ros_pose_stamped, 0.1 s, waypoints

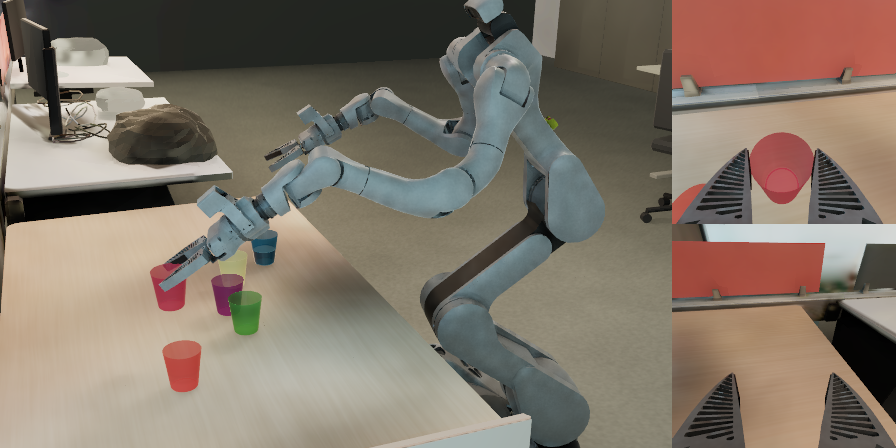R 531 -450 192, 88 6 -47, 7 -100 0, 119. L 781 382 188, 82 -2 -58, 0 -100 3, 84. Base. Camera 619 1960 865, -11 -93 -34, -99 12 0
right_pose: {position: {x: 0.5311, y: -0.4499, z: 0.1915}, orientation: {x: -0.857, y: -0.028, z: -0.514, w: 0.019}}
right_gripper: {position: 0.1190}
left_pose: {position: {x: 0.7810, y: 0.3819, z: 0.1879}, orientation: {x: 0.888, y: 0.007, z: 0.459, w: 0.016}}
left_gripper: {position: 0.0839}
base: {forward: 0.0000, left: 0.0000, turn_left: 0.000}

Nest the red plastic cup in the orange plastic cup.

right_pose: {position: {x: 0.5311, y: -0.4504, z: 0.1913}, orientation: {x: -0.857, y: -0.028, z: -0.514, w: 0.016}}
left_pose: {position: {x: 0.7555, y: 0.5153, z: 0.1801}, orientation: {x: 0.885, y: 0.054, z: 0.461, w: -0.025}}
left_gripper: {position: 0.0732}
base: {forward: 0.0000, left: 0.0000, turn_left: 0.003}
